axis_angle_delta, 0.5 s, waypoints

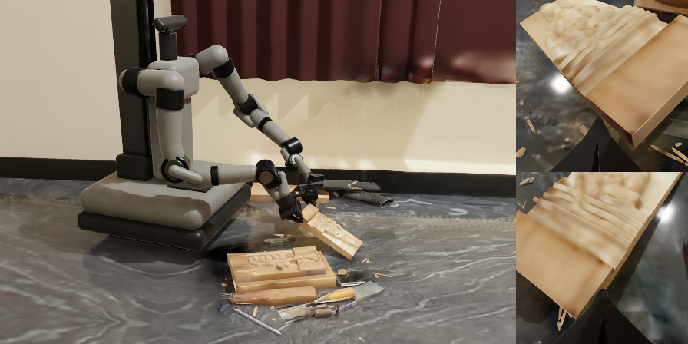R 471 -6 111, 35 45 -82, 39 -87 -31, 0. L 487 113 105, 42 -49 -77, -75 -66 1, 0. Camera 952 -1632 905, -34 88 -34, 93 36 0

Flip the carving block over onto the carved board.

right position: 1.8 -0.2 9.5; rotation: 0.15 0.02 0.99 25.3
left position: -1.6 -5.0 10.3; rotation: 0.76 0.65 0.07 4.3
